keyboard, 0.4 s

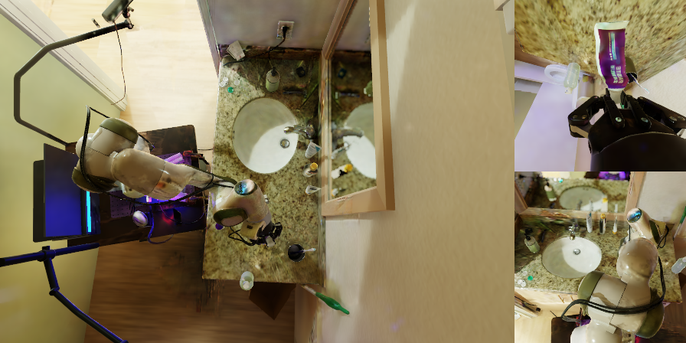R 52 1083 -80, 26 79 -55, 92 -4 39, 27. Camera 1311, 0 98 19, 100 0 0

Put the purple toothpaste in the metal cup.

> d64 r18 s38 k22 e2 l12 x27
